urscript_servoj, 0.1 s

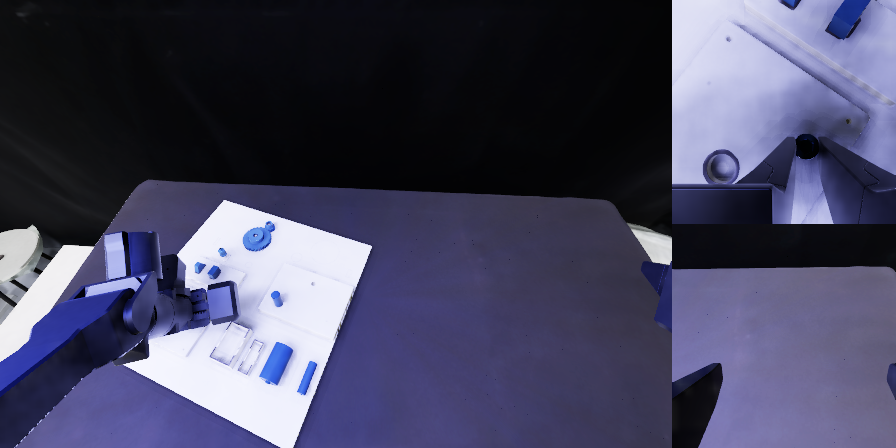R joints 0 70 73 -43 1 1, 354 -253 274, 77 -2 -64, -2 -100 0, 86. L joints 18 98 57 -23 0 0, 368 371 40, 42 14 -90, 31 -95 0, 9. Camera 178 94 543, 62 6 -78, 8 -100 -2
servoj([-0.0068, 1.2171, 1.2740, -0.7537, 0.0147, 0.0120]) # right
rq_move(0) # right
servoj([0.3130, 1.7087, 1.0008, -0.4056, 0.0006, 0.0077]) # left
rq_move(228) # left

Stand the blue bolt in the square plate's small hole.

servoj([0.3137, 1.6784, 0.9287, -0.3128, 0.0021, 0.0077]) # left
rq_move(255) # left
